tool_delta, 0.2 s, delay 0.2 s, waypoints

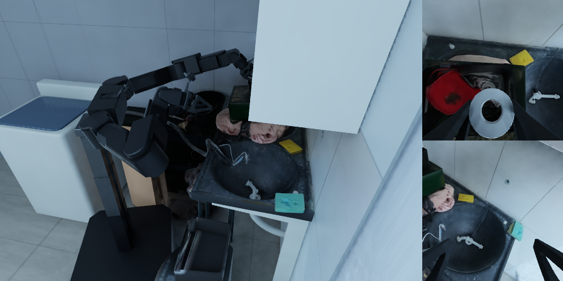R -20 452 907, 93 34 14, 25 -30 -92, 99. L 240 499 1317, 70 71 -11, -14 -1 -99, 48. Camera 826, 0 56 83, 100 0 0

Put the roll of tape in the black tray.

L511499517503500499487
